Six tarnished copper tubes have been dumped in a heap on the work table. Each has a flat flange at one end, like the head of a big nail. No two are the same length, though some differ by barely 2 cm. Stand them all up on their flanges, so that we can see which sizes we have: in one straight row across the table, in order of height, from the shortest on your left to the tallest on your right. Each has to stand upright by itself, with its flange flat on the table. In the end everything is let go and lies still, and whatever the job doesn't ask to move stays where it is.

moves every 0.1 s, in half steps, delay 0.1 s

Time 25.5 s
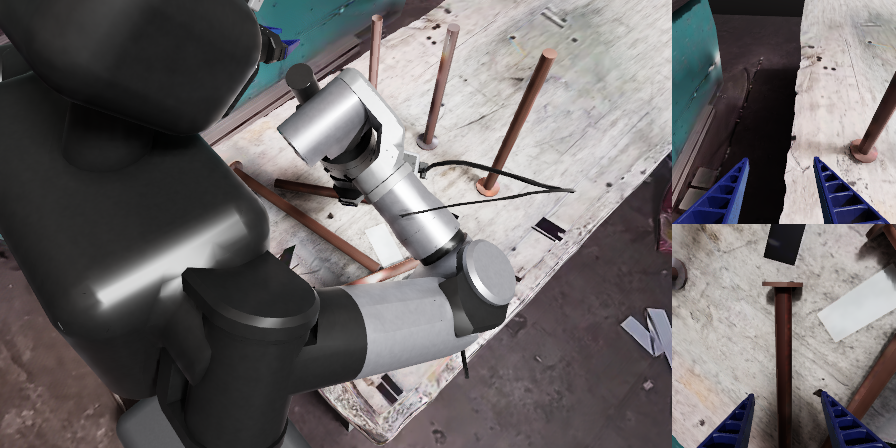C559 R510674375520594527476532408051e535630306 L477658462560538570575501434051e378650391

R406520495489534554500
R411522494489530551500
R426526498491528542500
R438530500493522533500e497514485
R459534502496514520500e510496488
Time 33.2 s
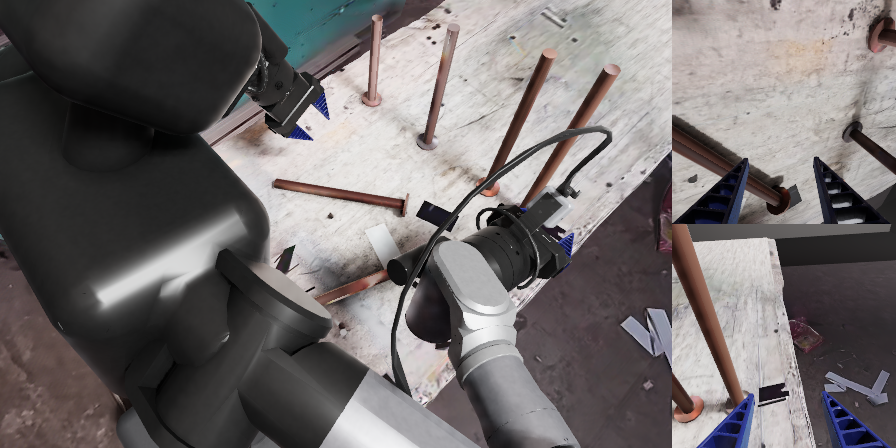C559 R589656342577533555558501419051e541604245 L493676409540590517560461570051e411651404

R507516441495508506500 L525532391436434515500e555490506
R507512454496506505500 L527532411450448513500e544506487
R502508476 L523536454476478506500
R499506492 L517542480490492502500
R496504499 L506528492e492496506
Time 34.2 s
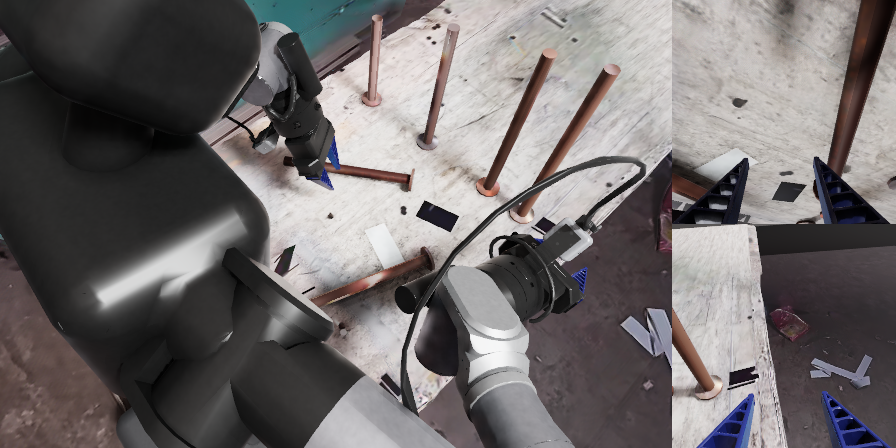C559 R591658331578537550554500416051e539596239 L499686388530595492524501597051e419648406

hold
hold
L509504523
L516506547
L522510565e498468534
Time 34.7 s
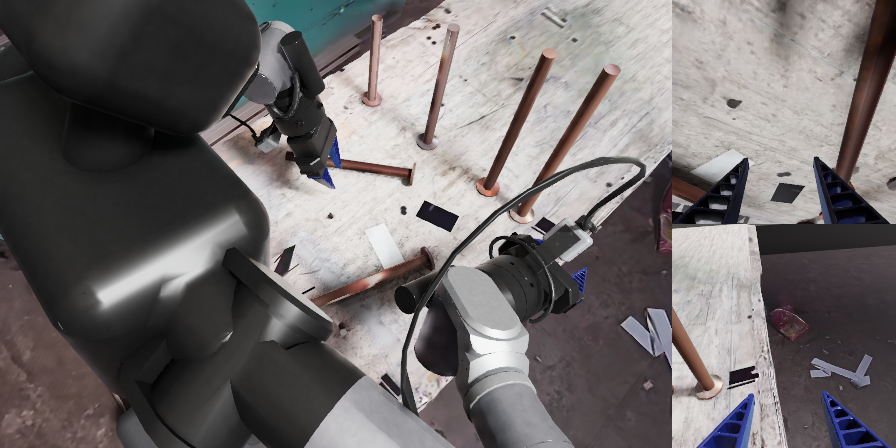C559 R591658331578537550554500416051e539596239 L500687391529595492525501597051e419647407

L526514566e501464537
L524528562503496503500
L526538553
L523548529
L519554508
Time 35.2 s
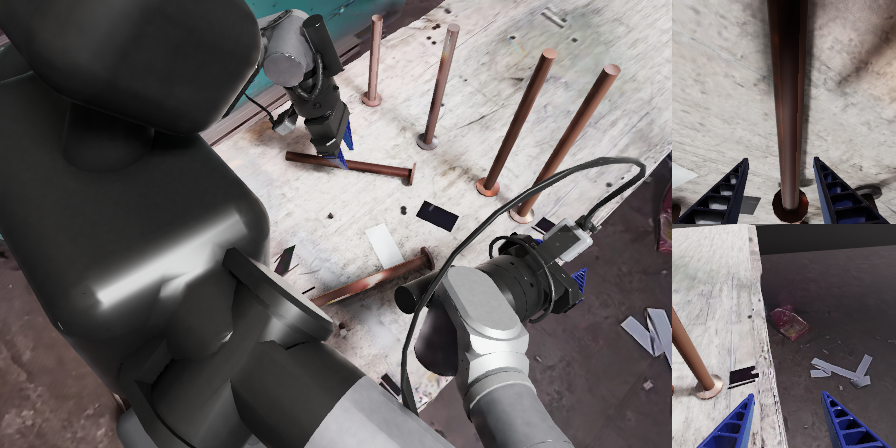C559 R591658331578537550554500416051e539596239 L507693406530595493523500597051e421643412

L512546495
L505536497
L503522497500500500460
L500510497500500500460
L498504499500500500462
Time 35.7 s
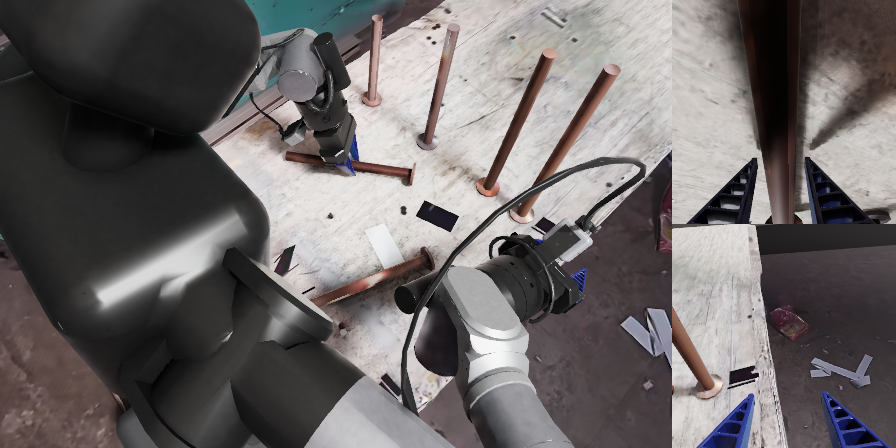C559 R591658331578537550554500416051e539596239 L510702406530595494523499597030e422644410

L498502499499500502479
L498502499499500502479
L498502499500500500479
L497502497
hold
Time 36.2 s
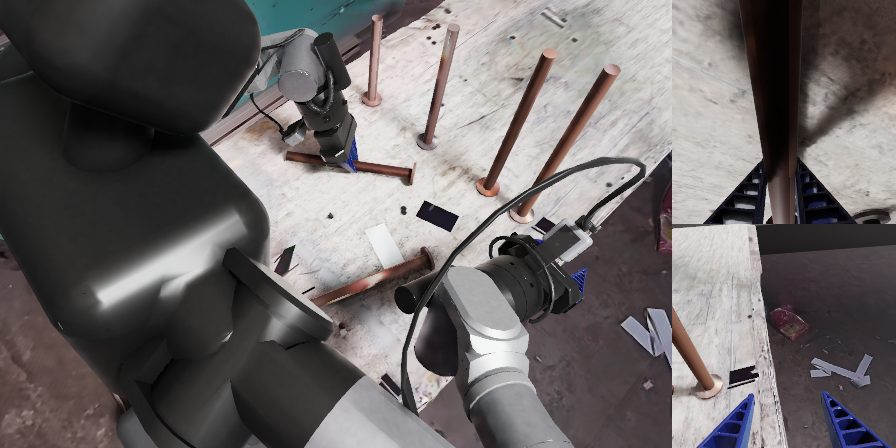C559 R591658331578537550554500416051e539596239 L510702406530595494523499597022e423644410

hold
hold
L498478499
L500456500
L510420513511508496490
L518396525522518492490
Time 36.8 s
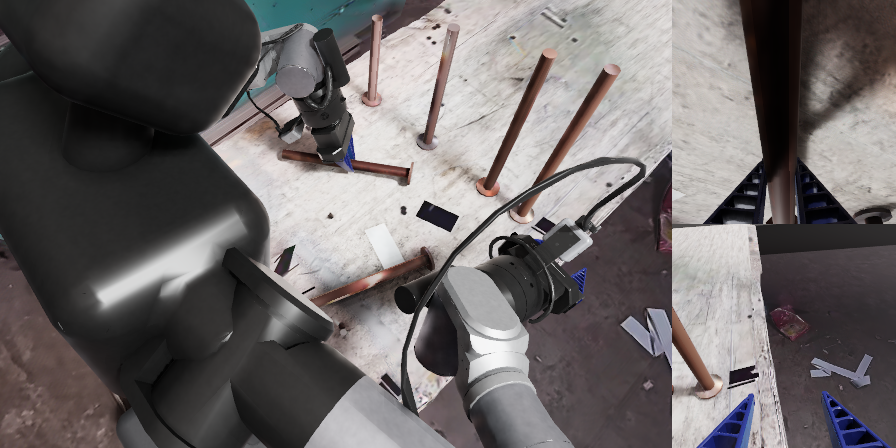C559 R591658331578537550554500416051e539596239 L509697406528596494524499597022e423643411

L525410539542536490490
L526434550557548490490
L524452549562550494490
L527458549563552495490e501454530
L528460544562552500490e504454527
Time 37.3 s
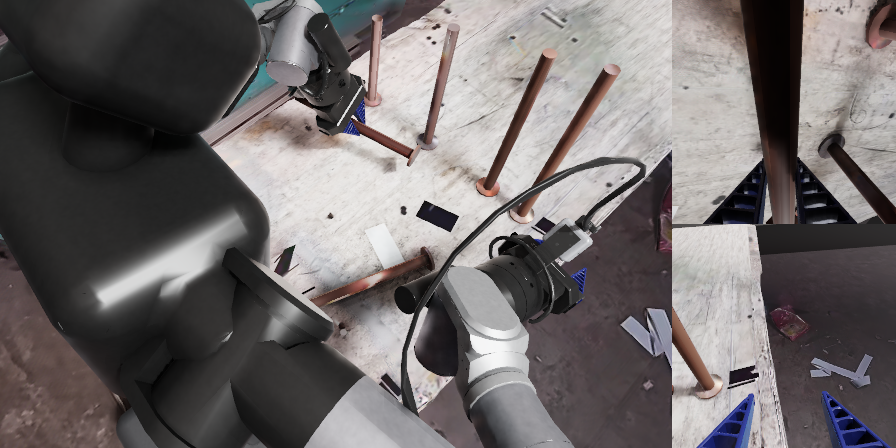C559 R591658331578537550554500416051e539596239 L514680418536590524556459572022e426633418

L528462544564550504490
L531460541566548505490
L529458540566546508490
L531458538565544512490
L533456538565542515490
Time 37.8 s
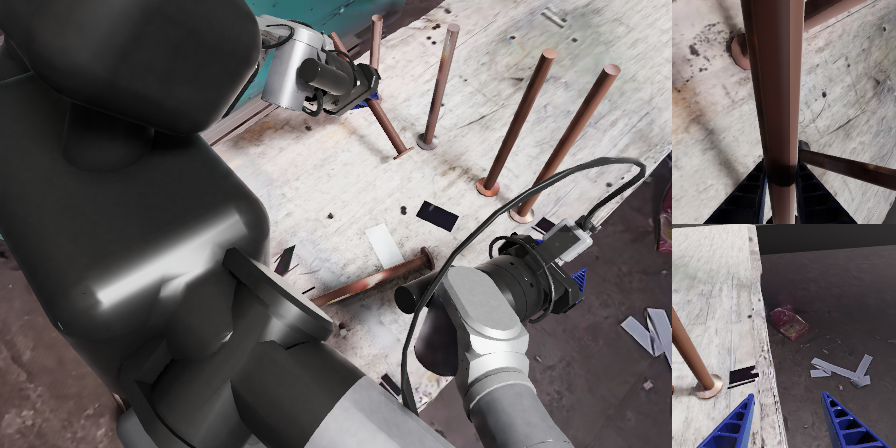C559 R591658331578537550554500416051e539596239 L520671430548569554579439508022e428624423

L538456539566540518490
L539456540566538521490
L542458540566536521490e516486500
L546460538565534522490e514490499
L547480531557528522490
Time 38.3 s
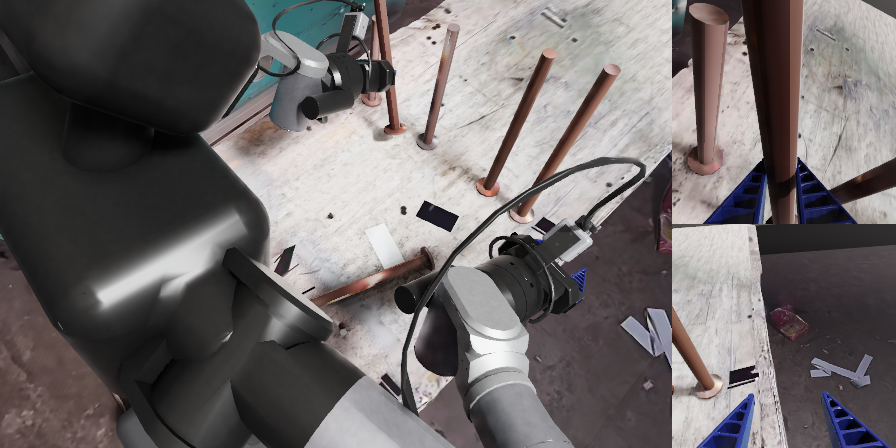C559 R591658331578537550554500416051e539596239 L530662440560542568580470448022e432619424

L547492528554526519490
L532522518534516512490
L517546511516506506490
L507542504507504501490
L500534503
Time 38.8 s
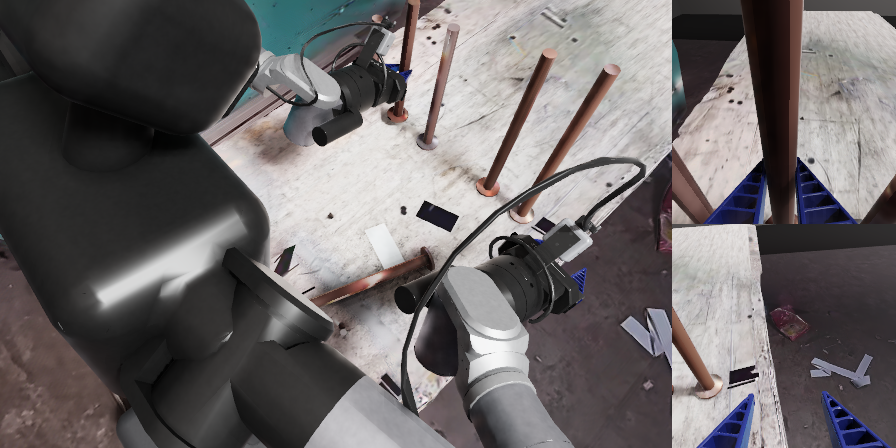C559 R591658331578537550554500416051e539596239 L538667444567527569572499431022e436620422

L503518503
L504512498e498518493
L501506498e497514495
L498506499
L498504499
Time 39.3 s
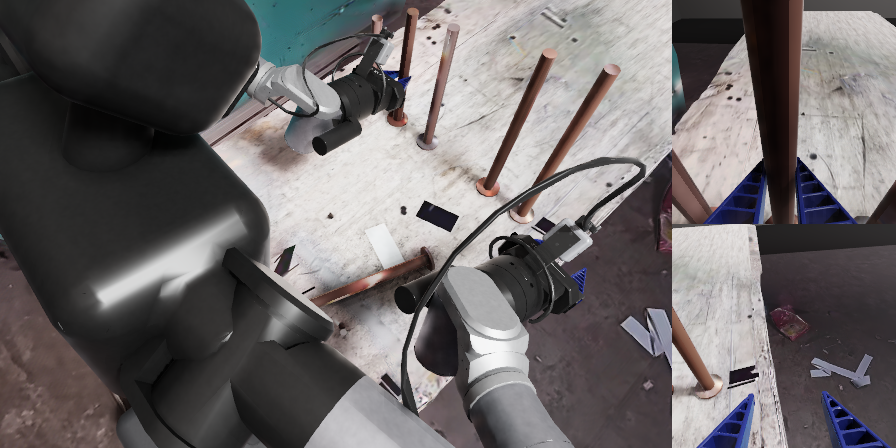C559 R591658331578537550554500416051e539596239 L538670445567525570572500431022e436624420

L498504499
L498504499
L500504500
L500504500
L498504499
R485506508486490499500 L497504500499498502531
R470514517473480498500 L497504500499498502531
R450518532459466497500 L499500502500500500524
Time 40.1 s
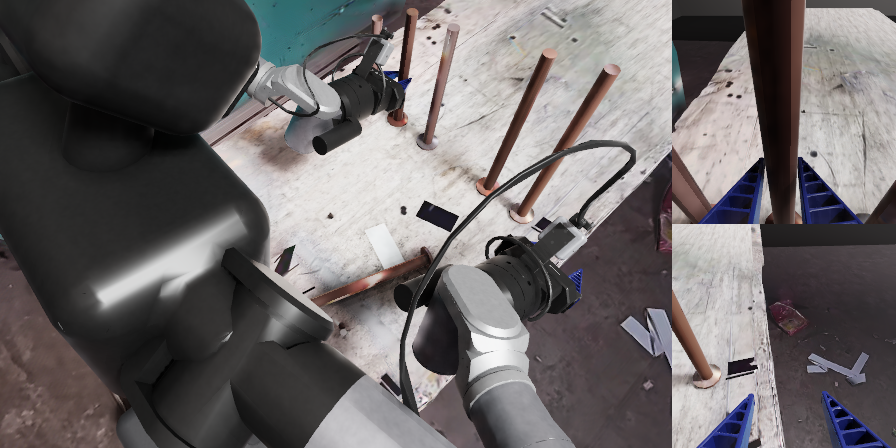C559 R589660332576541551558494419051e539596240 L538671445567527570572500431036e436624420

R440524538448454493500 L499494502501500498506
R430524543447446495500 L483490483
R426526540444444495500 L467486465
R424522536448442493500 L436480458
R423522530450440495500 L410474462496502502500
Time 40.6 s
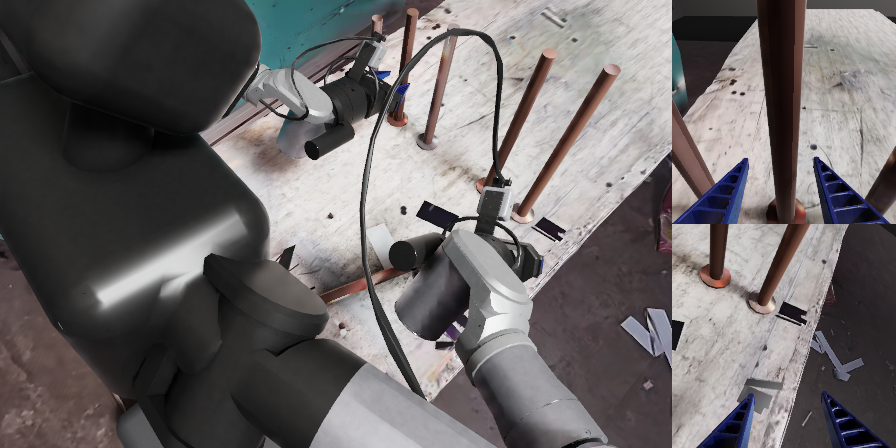C559 R571669340553566554585460466051e543594246 L533668441566526570573500431051e432623421

R422520521450436495500 L392478496493502502500
R422514519452436492500 L383478528492500501500e379466533
R423512511454436493495e519512552 L380482551493498505500e367452525
R418510508454432496495 L387482557493500505500
R422504506458432494500 L396480559495498503500
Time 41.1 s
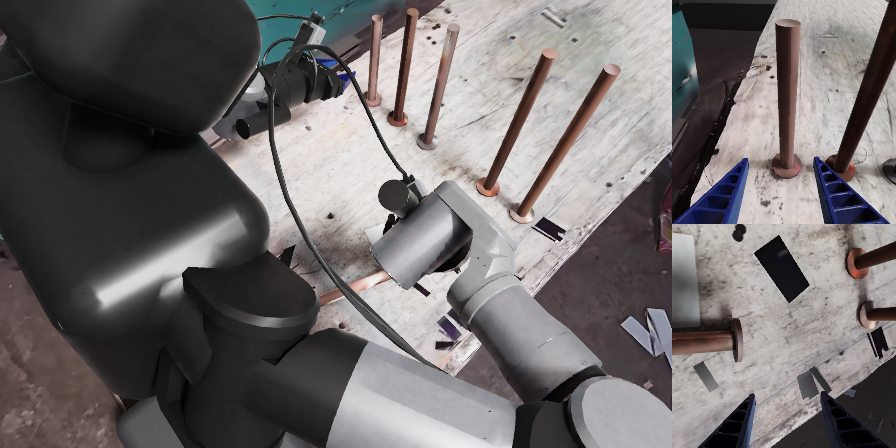C559 R548675343526588541581458541049e548595259 L503663446565532569573498432051e407614429

R423504501460432495500 L402482556496496505500
R423504496459432497500 L419484547496496505500
R424502494459430497500 L429486542498496506500
R425504493460428498495 L449488530499498504500
R427504491462430499495e492516600 L458490525499498504500
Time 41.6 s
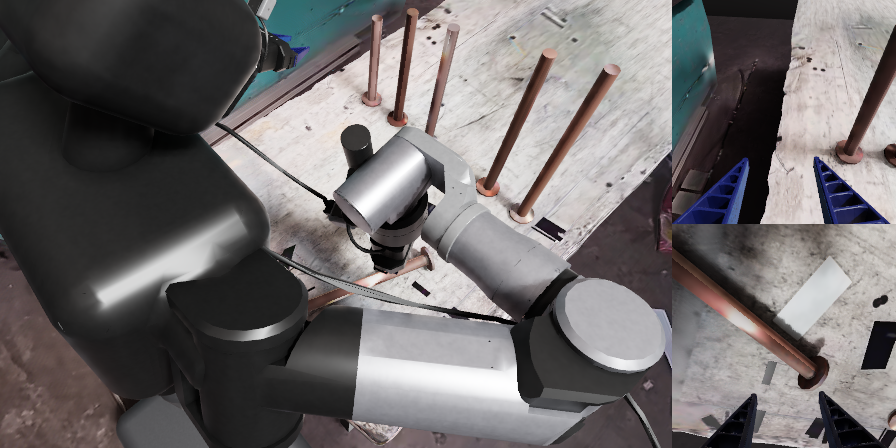C559 R526677342508599514533484593046e551597280 L481660460561537570575499434051e386596428

R431504489462434499500e485516599 L480494512
R434506489464436499500 L495496503
R449512489472446500500
R458518488474454500500
R478528489483470499500e480488549
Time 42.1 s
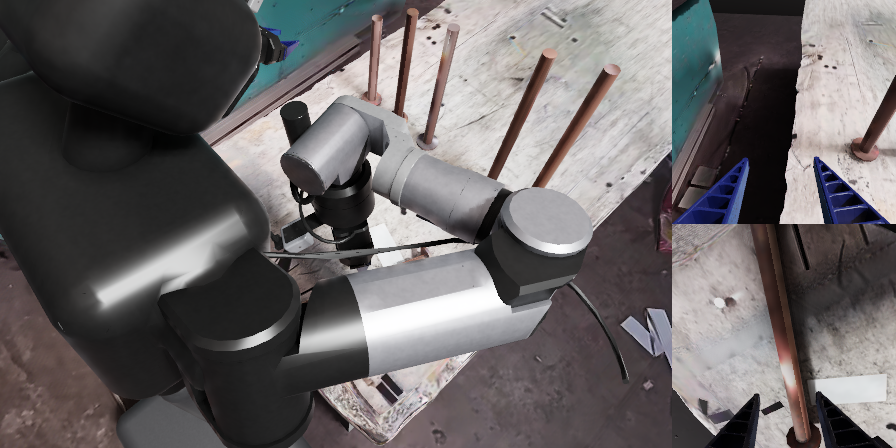C559 R508680338508599486475515596043e547600303 L477659462560538570576501435051e383591426

R492538491493486499500e490484525
R505522494497494497500
R504506498
R503498503
R503498503
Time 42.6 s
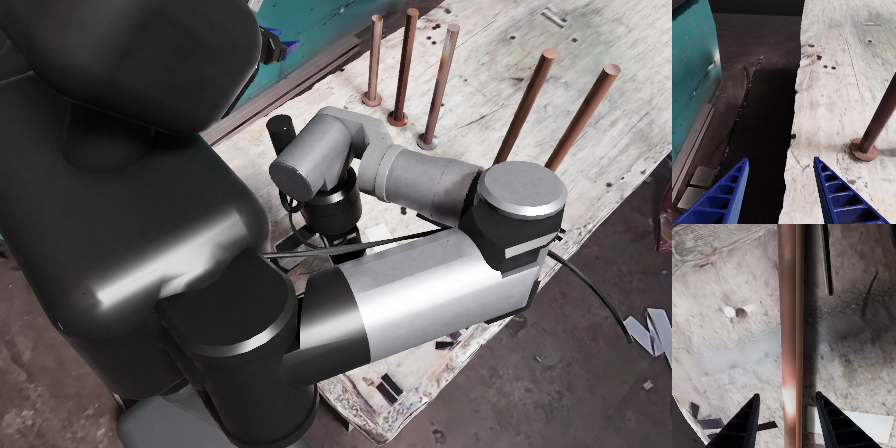C559 R505685336510598481465521591043e544600309 L477659462560538570576500435051e383591426

R503498503
R503498503
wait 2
R510524500
R517548498
R511562486
R507562485
R501550486e500516497
R502538488e499506502
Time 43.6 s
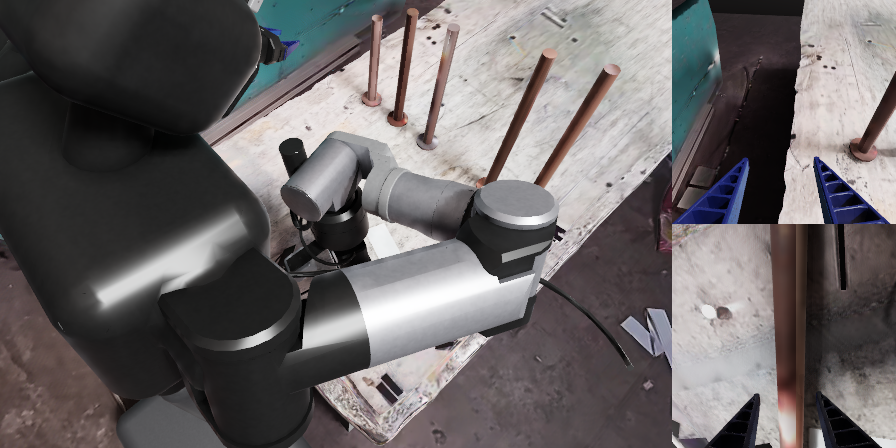C559 R509697335510598482465521591043e544605307 L477659462561538570576500435051e383591426

R501520498500502500480
R498508506500502500480
R495504506502500501466
R497502503502500501475
R497500500500500500480e499486507
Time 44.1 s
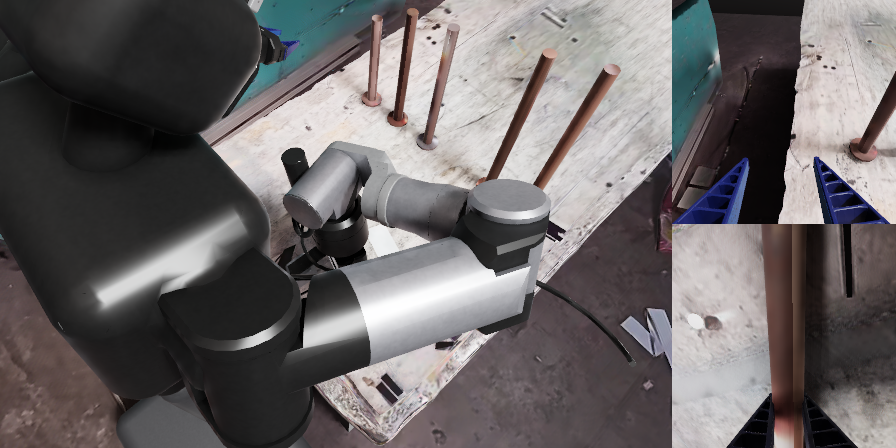C559 R509701335510598481465521591021e544606308 L477659462561538570576500435051e383591426

R497502500500500500480e498486509
R498502499500500500480
hold
hold
R498476499
R498452499
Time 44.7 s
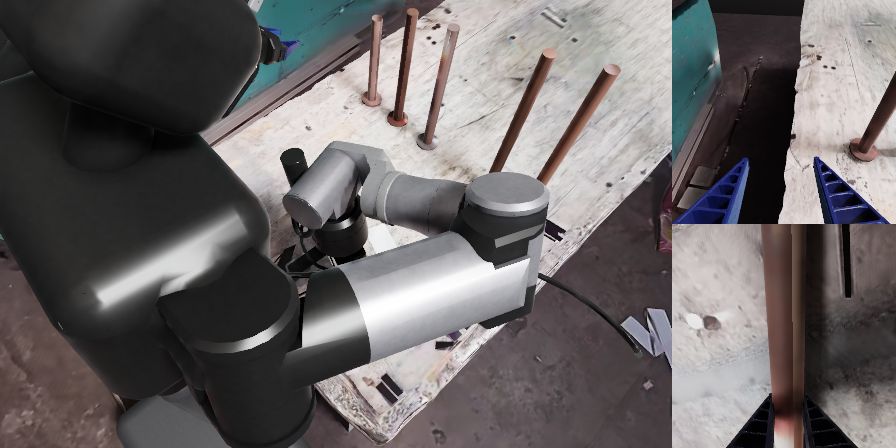C559 R509701335510598481465521591021e544603309 L477659462561538570576500435051e383591426

R515434526514512496490
R532430550525526492490
R543440570538540492490
R543454583549548494490
R540464583554550498490
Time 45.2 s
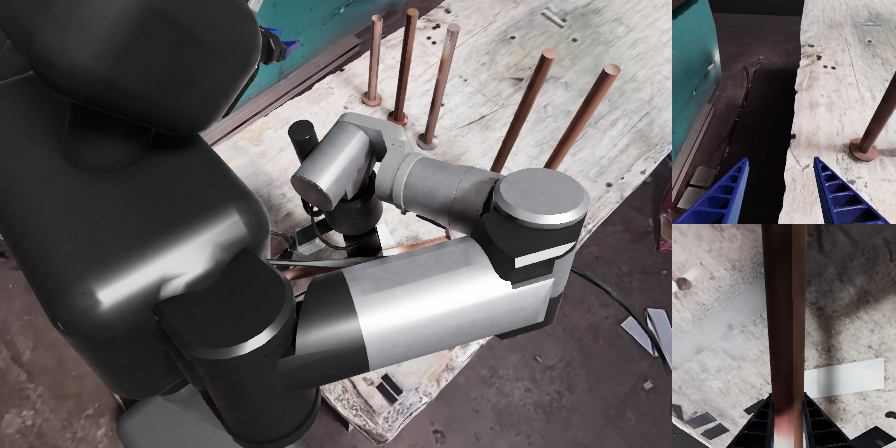C559 R516686346513599500489501599021e547595303 L477659462561538570576500435051e383591426

R534468578554552503490
R534468575556552508490
R533466576556550510490
R534466572555548512490e505544460
R535466571558548514490e502554463
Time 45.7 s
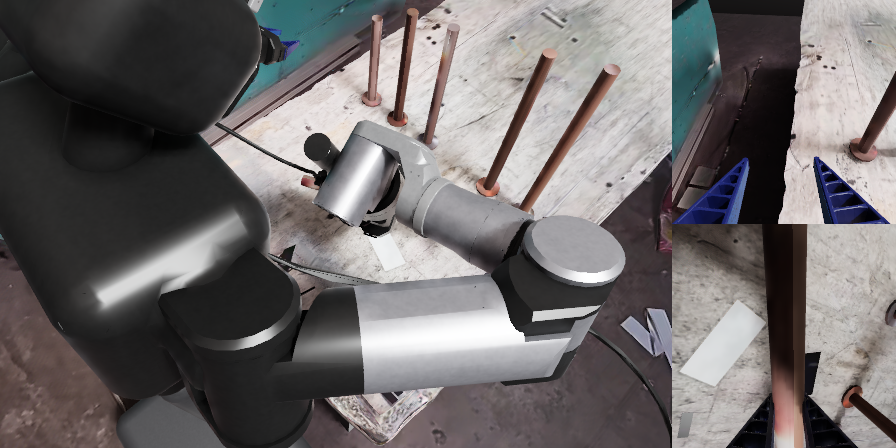C559 R528677368520588542537453580021e550598291 L477659462561538570576500435051e383591426

R536466566557548519490
R536464566559544520490
R543460567560544521490
R543464561559544523490
R545462561561542524490e473582488
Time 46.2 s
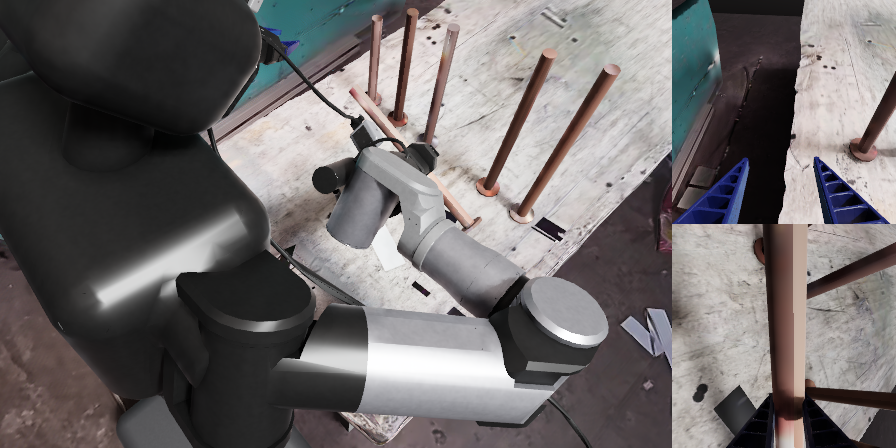C559 R540667385534560573571433521021e548614284 L477659462561538570576500435051e383591426

R547464560561538527490e465588492
R552464556562538528490
R555464556564538527490
R556468554564536527490
R559472551564534527490
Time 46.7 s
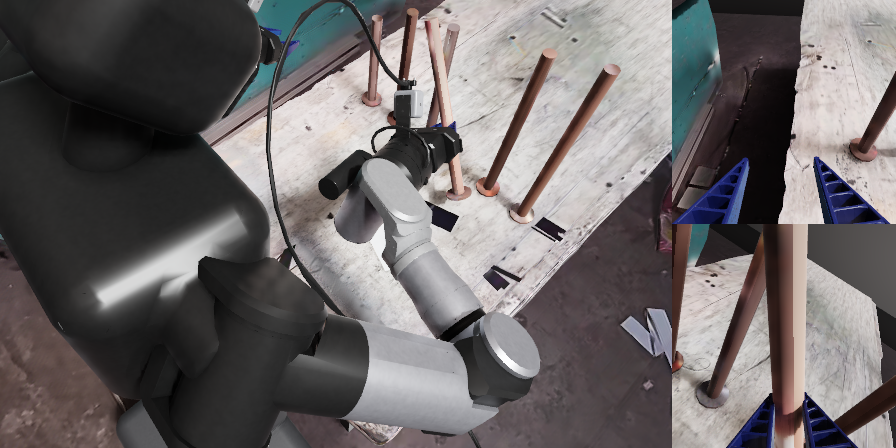C559 R554657400554523581581460458021e538635284 L477659462561538570576500435051e383591426

R560486547558528524490
R557500544550524521490
R541530529531518513490e444540539
R522552518516508506490e454530527
R508552509507502504490
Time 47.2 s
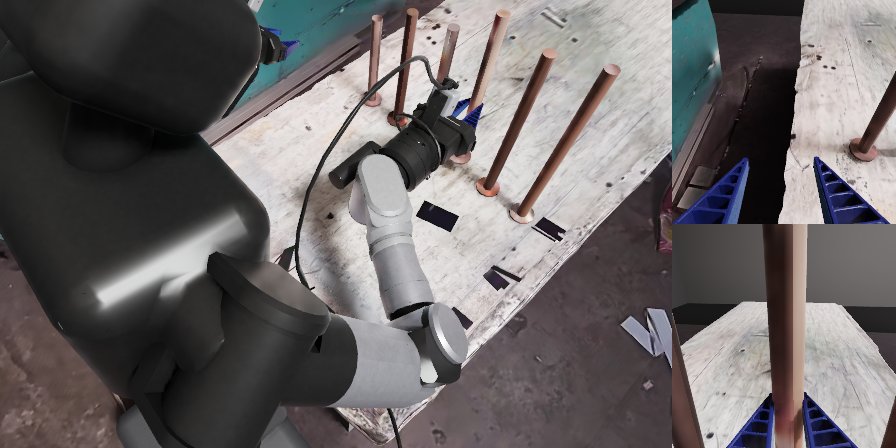C559 R567657410570500572572498430021e523648294 L477659462561538570576500435051e383591426

R501538506
R494520508
R491514508
R492504509
R491502508
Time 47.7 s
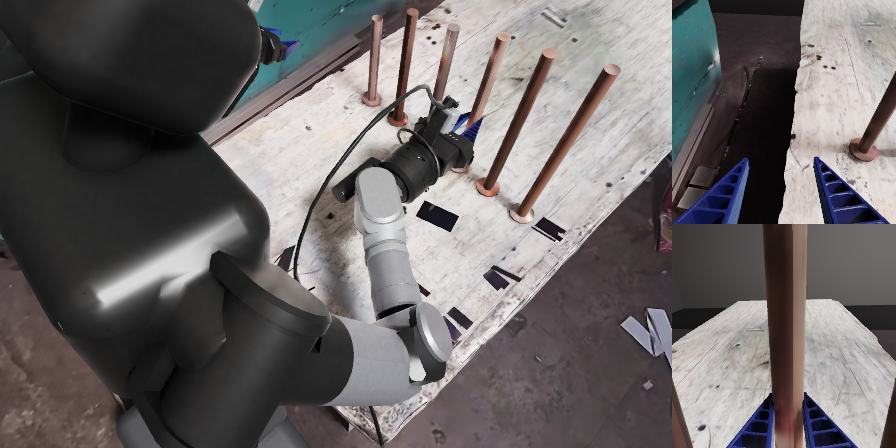C559 R569665410571498571571500429021e520650295 L477659462561538570576500435051e383591426

R491502508
R491502508
R491502508
R492502506
R492502506
R496502505
R497502503
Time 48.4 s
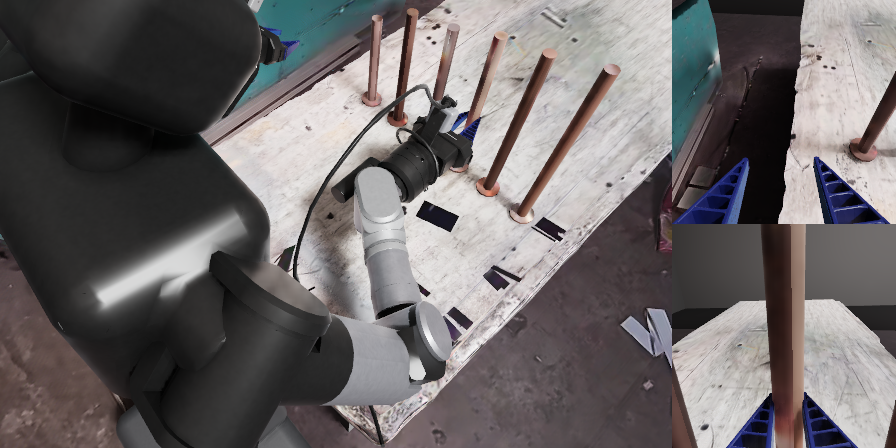C559 R568665411570498571571500430021e520650295 L477659462561538570576500435051e383591426

hold
hold
R501502498500500500532
R503502497500502500532
R504500495500502500525
R502498494500502500506
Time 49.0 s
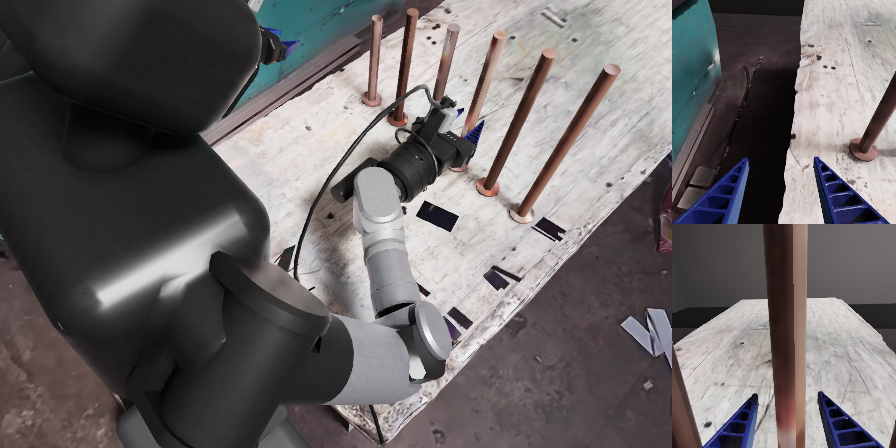C559 R567665411570499572572501430048e519651295 L477659462561538570576500435051e383591426

R490496481
R477492468
R459488453
R446480443
R448476447
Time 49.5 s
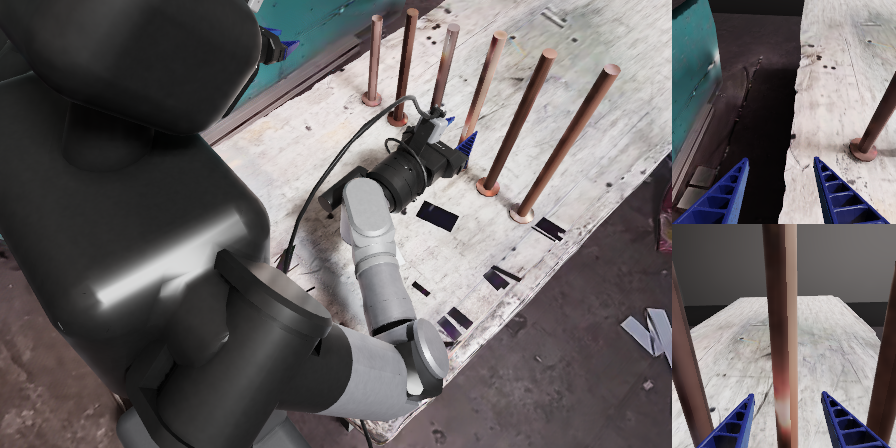C559 R561665403570500571571500430051e518653289 L477659462561538570576500435051e383591426

R456472453
R468470463
R476474472
R490482484
R498490493
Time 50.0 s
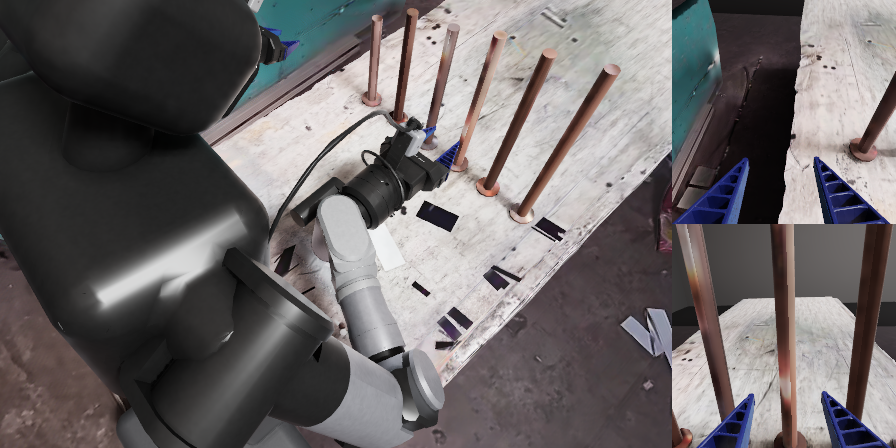C559 R551660394570500571571501430051e516655280 L477659462561538570576500435051e383591426

R504494495
R504494495
R504494495
R504494495
R504496498
R503496500
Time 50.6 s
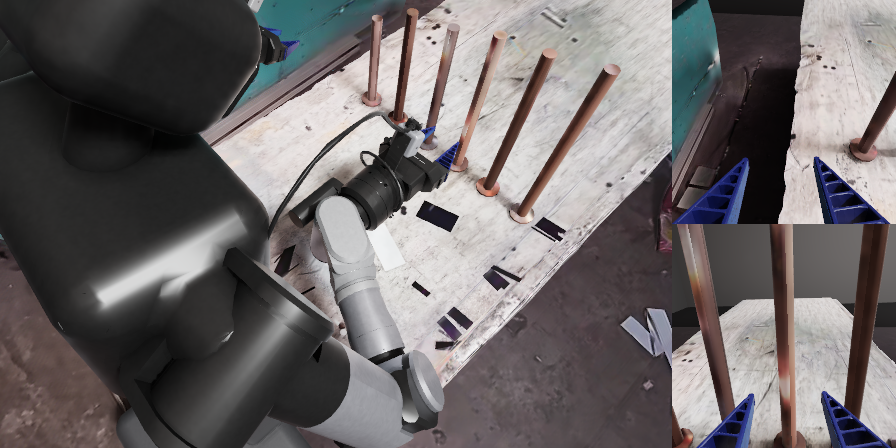C559 R551660394570499571571501430051e516655280 L477659462561538570576500435051e383591426

hold
hold
hold
hold
hold
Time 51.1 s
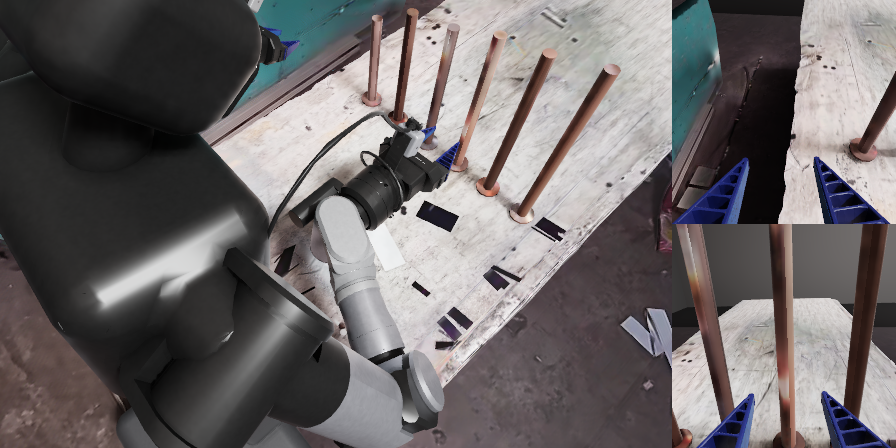C559 R551659394570499571571501430051e516655280 L477659462561538570576500435051e383591426

hold
hold
hold
hold
hold
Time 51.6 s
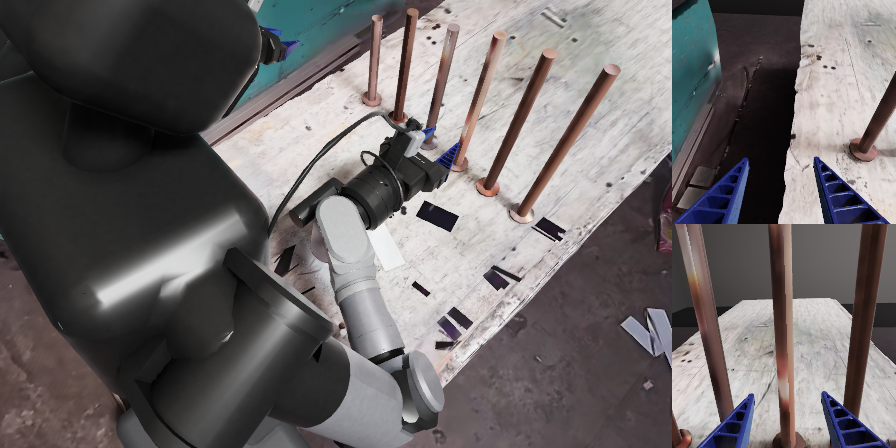C559 R551659394570499571571501430051e516655280 L477659462561538570576500435051e383591426

done
